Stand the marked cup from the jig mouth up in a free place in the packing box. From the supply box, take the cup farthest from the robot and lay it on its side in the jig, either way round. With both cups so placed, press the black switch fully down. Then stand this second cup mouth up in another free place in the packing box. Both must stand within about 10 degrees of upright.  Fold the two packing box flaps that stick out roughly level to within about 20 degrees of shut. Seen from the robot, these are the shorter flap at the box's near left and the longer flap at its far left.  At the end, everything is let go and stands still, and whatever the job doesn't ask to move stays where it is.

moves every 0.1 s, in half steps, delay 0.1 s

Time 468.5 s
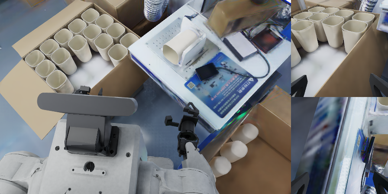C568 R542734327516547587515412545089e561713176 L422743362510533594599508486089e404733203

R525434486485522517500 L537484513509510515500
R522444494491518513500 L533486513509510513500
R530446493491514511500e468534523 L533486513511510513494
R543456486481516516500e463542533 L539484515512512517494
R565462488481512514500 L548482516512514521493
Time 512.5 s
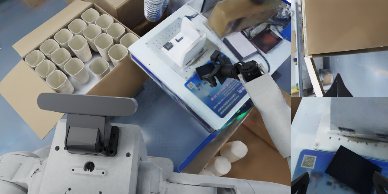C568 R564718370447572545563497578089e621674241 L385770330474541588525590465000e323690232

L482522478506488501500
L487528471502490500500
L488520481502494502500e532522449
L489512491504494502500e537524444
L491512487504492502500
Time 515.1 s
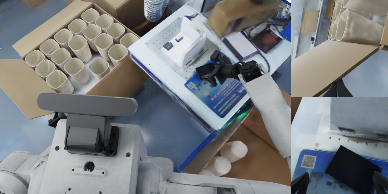C568 R564718370447572545563497578089e621674241 L374751337458521588537593495000e347704199

L543466556506514481500e510526525
L537484551502510480500
L543504552494514472500
L546514560487514469500
L537518557485512471500
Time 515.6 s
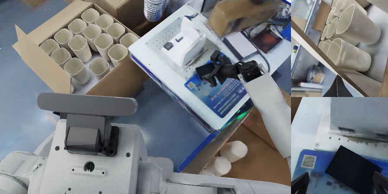C568 R564718370447572545563497578089e621674241 L385749351474531592556582488000e348710207

L529524552484508475500
L524532546480506478500
L522536544478504480500
L522540542478504480500
L515532535482504483500
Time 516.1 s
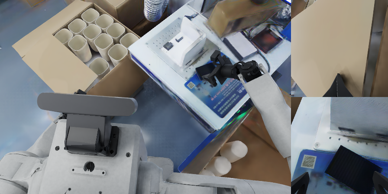C568 R564718370447572545563497578089e621674241 L392757362489550586571565471000e348716218

L510524525487502487500
L493504517493502491500
L479494512497502490500
L457484514499504484514
L440474521502504482505
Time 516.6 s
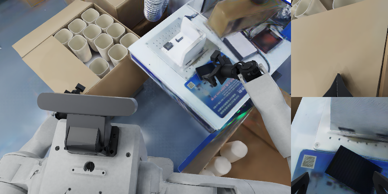C568 R564718370447572545563497578089e621674241 L392759367499557582577553465000e348717224

L438472522502504482500
L440486523500498482504
L440496527500492480511
L440500529500490480507e520518502
L439502532500488478512e523522508
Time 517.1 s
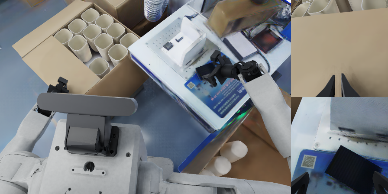C568 R564718370447572545563497578089e621674241 L376754374507555583585540466009e343713224

L437500538502486478511
L441502535502488478507
L439498538502488480511
L437498538502488478511
L439500538502488480507
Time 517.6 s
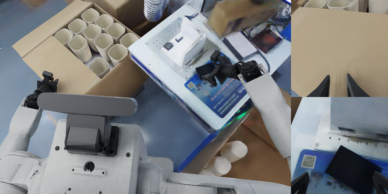C568 R564718370447572545563497578089e621674241 L361754382509553584594523475027e347718228

L437498538502488480511
L439498538500488478511
L439498538500488478507
L437498538502488478511
L437498538502488478511
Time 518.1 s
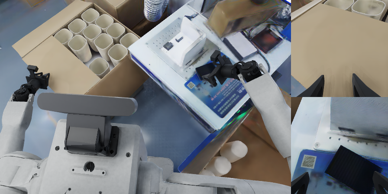C568 R564718370447572545563497578089e621674241 L345753391511550586599505485042e349721236

L437500536500488480507
L439498538500488480512
L437498540502488478511
L439498538502488478506
L437500538500488478511
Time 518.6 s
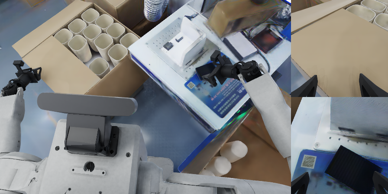C568 R564718370447572545563497578089e621674241 L329753399511547588599486495060e350723246

L439498540500488478511
L437496540500488478507
L437494540502488478511
L435496540502488478511
L437496538500490480507
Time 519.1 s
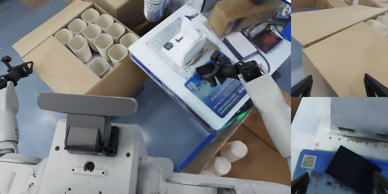C568 R564718370447572545563497578089e621674241 L314754408511544589594467504077e351722260

L439500542500488478511
L440500544500488476510e505484580
L448502543500490478506
L468496529501494486500
L480504524499494484500
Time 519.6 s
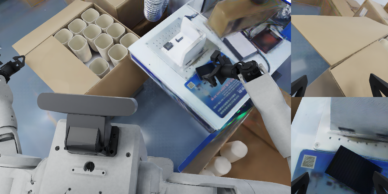C568 R564718370447572545563497578089e621674241 L300755417511542590586450513089e352719276

L484514524496496480500
L482520522494494482500
L492502519497498490500
L493500517499498492500
L493504515499498490500
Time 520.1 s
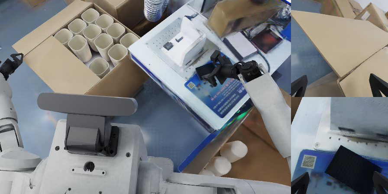C568 R564718370447572545563497578089e621674241 L297758421512542590579441517089e353716285

L493510511497498490500
L495508512497498490500
L495506512497498492500
L495504512497498492500
L497502510499498492500
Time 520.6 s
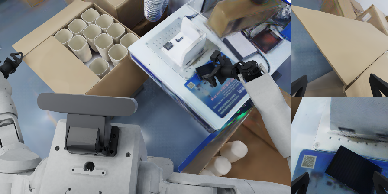C568 R564718370447572545563497578089e621674241 L295761424513543589574435520089e353714291

L497500506
L500498504
hold
hold
L502508520495500490500
L503514538494498478500
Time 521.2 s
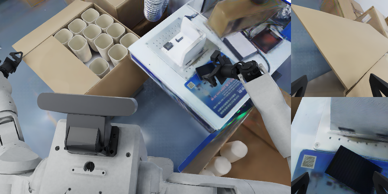C568 R564718370447572545563497578089e621674241 L295761425514543589571433521089e353712294

L523508558496496482500
L540494571499498492500e524464572
L539492553
L529490536506500499500
L516494521508498501500
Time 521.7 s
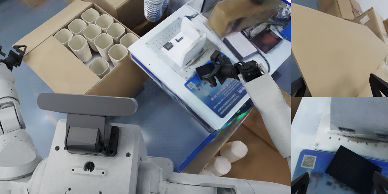C568 R564718370447572545563497578089e621674241 L299761436516543589566428523089e356704307

L510488517512498501500
L505478516516500501500
L501470514518500502500
L497462516518498502500
L498454518520498504500
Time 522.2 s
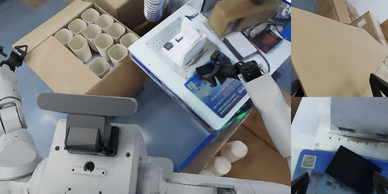C568 R564718370447572545563497578089e621674241 L300762437514537592567428519089e357705308

L500446520523500506500
L502438520525504506500
L504430520525508506500
L506422520525510506500
L506420518523512506500
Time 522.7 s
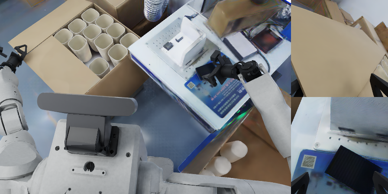C568 R564718370447572545563497578089e621674241 L299759437514529595570429512091e357706306

L505422516523512508500
L505422516523512508500
L505420516525510508500
L505416516525510508500
L507412513521510506500
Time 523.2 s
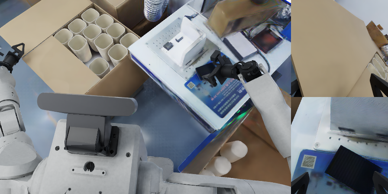C568 R564718370447572545563497578089e621674241 L300752436519521596574433500091e355706304

L507406513514512503500
L509404511510512501500
L507404509510512501500
L508410505508512501500
L510418501506512499500
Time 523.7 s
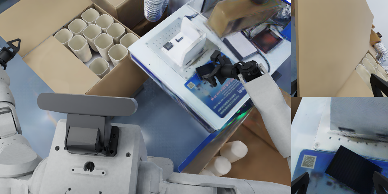C568 R564718370447572545563497578089e621674241 L301740436526520595575435493091e352706301

L512416499508512499500
L514420497508512499500
L519428492504512500500
L525434490502512500500
L544422470498516504500
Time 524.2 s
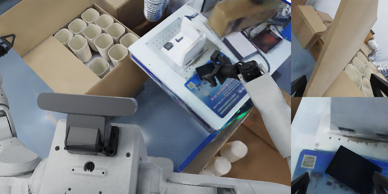C568 R564718370447572545563497578089e621674241 L302727434532521592576436488091e348706295

L560412454495518507500
L567424446495520508500
L565454444493516509500
L560476447491514507500
L564498448489512507500e476504434
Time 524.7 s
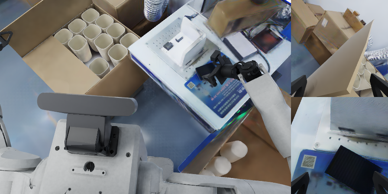C568 R564718370447572545563497578089e621674241 L313710424541528587578440483091e343709282

L564514448487512509500e472500430
L567524444485512509500
L560530447485510507500
L556536451486508505500e481496439
L558544455486506505500e476490438
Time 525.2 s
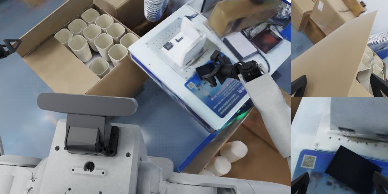C568 R564718370447572545563497578089e621674241 L326713412544539581581444483091e339710268

L558560453486506505500
L546558456489502507500
L543560460488500503500e492498453
L547566468488500501500e488494457
L546580470488500501500
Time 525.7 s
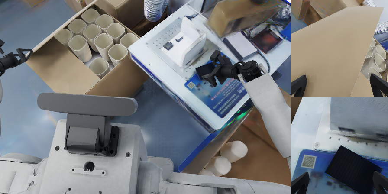C568 R564718370447572545563497578089e621674241 L337725403544547576582445487091e337711257

L534566479490496503500
L533564491492492499500e501502484
L536572497493492495500e499500488
L534574493492494495500
L514550499494492499500
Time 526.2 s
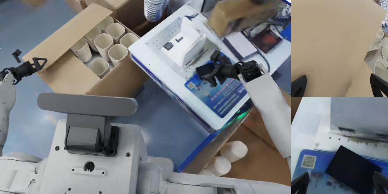C568 R564718370447572545563497578089e621674241 L347742400541553574582444495091e337711252

L510536503496492498500e496496500
L496474496507492493500e482482480
L476416484515490491500
L469426487514490497500
L497478494
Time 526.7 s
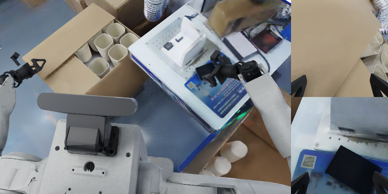C568 R564718370447572545563497578089e621674241 L344737399537548580580440499091e337711248

L516514495
L508514495e498496496
L502506496
hold
hold
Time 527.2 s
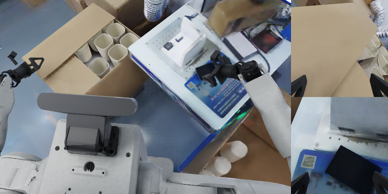C568 R564718370447572545563497578089e621674241 L345736399537547580580439499091e337711247

hold
hold
hold
hold
hold
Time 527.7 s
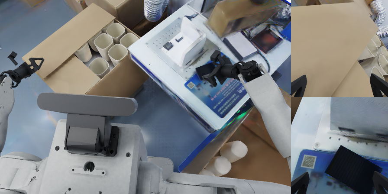C568 R564718370447572545563497578089e621674241 L344736399537547580580439499091e337711247

hold
hold
hold
hold
hold
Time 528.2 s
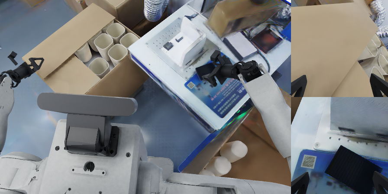C568 R564718370447572545563497578089e621674241 L344736399537547580580440499091e337711247

hold
hold
hold
hold
hold
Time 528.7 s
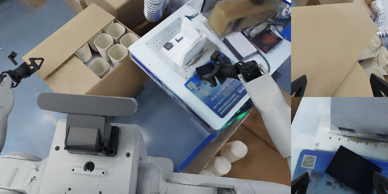C568 R564718370447572545563497578089e621674241 L344736399537547580580440499091e337711247

done
